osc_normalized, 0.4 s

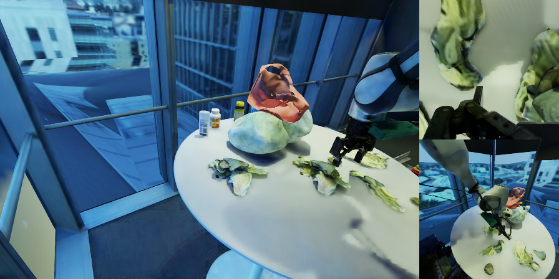R 535 -142 63, -3 -1 -100, 27 96 -2, 88. Camera 312 557 444, 73 -48 -48, -53 -85 5

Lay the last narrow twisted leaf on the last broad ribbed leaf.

[-0.234, -0.204, -0.033, -0.006, -0.006, -0.031, -0.99]
